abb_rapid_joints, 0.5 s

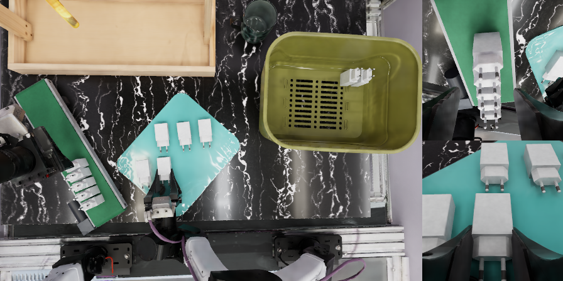R joints 81 137 64 50 76 21, 231 110 21, 99 7 -9, 7 -100 2, 36. L joints 9 91 78 -71 1 -13, 267 341 156, 12 1 -99, 38 -93 4, 56. Camera 313 0 741, 1 -4 -100, -2 -100 4
T_ROB_R: MoveAbsJ [81.0,136.7,64.1,49.7,75.9,20.8], vmax, fine, tool0;
T_ROB_R: g_MoveTo 36.0;
T_ROB_L: MoveAbsJ [9.4,90.5,77.8,-70.7,0.8,-13.3], vmax, fine, tool0;
T_ROB_L: g_MoveTo 56.1;

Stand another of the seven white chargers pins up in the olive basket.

T_ROB_R: MoveAbsJ [74.1,108.2,62.5,13.4,66.4,13.8], vmax, fine, tool0;
T_ROB_R: g_MoveTo 24.6;
T_ROB_L: g_MoveTo 56.2;
